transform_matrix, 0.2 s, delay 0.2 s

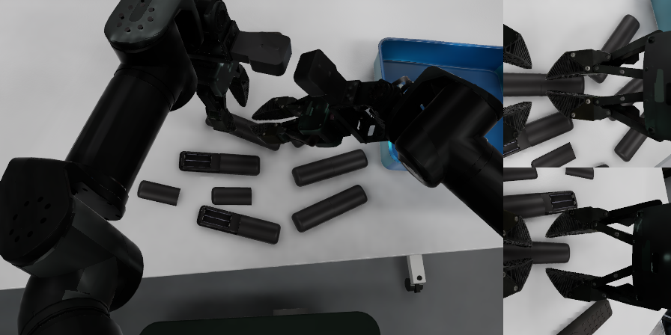R 514 68 49, 26 62 -74, 92 -38 0, 15. L 529 103 48, -16 -36 -92, -92 39 1, 43. Camera 161 220 872, 31 -16 -94, -6 -99 14
right matrix: 0.285 0.923 0.256 0.514 0.687 -0.384 0.617 0.068 0.668 0.000 -0.744 0.049; gripper: 0.015
left matrix: -0.356 -0.921 -0.157 0.529 -0.850 0.389 -0.355 0.103 0.388 0.007 -0.921 0.048; gripper: 0.043

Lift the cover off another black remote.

right matrix: 0.285 0.923 0.257 0.513 0.687 -0.384 0.617 0.070 0.668 0.001 -0.744 0.035; gripper: 0.014
left matrix: -0.356 -0.921 -0.157 0.529 -0.849 0.389 -0.357 0.103 0.390 0.006 -0.921 0.038; gripper: 0.044
